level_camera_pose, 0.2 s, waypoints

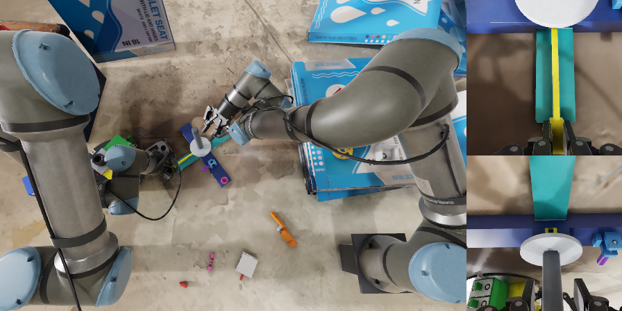R -87 826 374, -57 71 -42, 59 0 -81, 40. L -239 907 263, 24 95 19, 60 1 -80, 13. Camera 945, 1 94 33, 100 -1 0
R478707343443571458559500419040 L440727316524595519560501420013

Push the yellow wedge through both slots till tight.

L442726317525595519559500419000
